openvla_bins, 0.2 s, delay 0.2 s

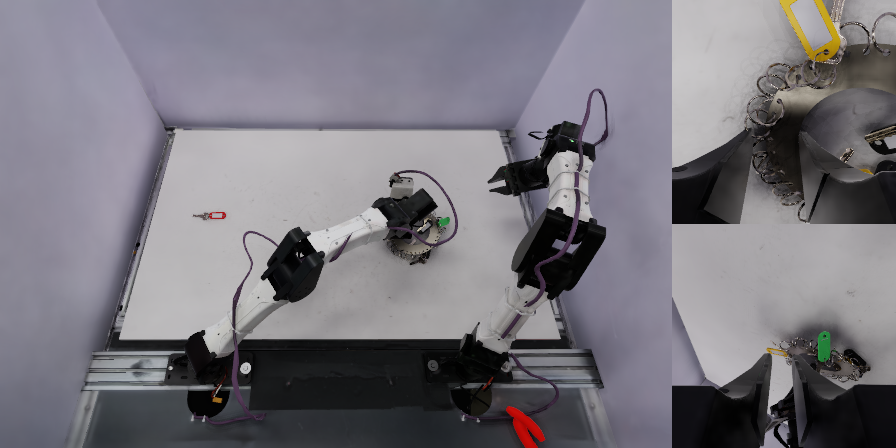R 413 -100 985, -13 11 99, 19 98 -8, 20. L 160 12 1077, 7 -14 99, 100 6 -7, 40. Camera 964, 0 -51 -86

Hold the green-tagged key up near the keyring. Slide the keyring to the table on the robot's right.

128 128 128 128 128 127 54 133 127 130 130 131 135 0
